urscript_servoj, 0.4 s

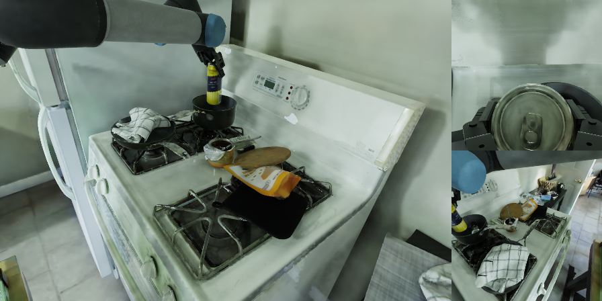R joints -160 -42 51 -127 -100 18, 818 397 224, 50 0 -87, 0 -100 0, 53. Camera 246 -366 497, 54 64 -54, 79 -61 6
servoj([-2.7898, -0.7413, 0.8931, -2.2145, -1.7450, 0.3094])
rq_move(95)

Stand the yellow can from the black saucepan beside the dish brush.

servoj([-2.7897, -0.7589, 0.8255, -2.1363, -1.7453, 0.3089])
rq_move(214)
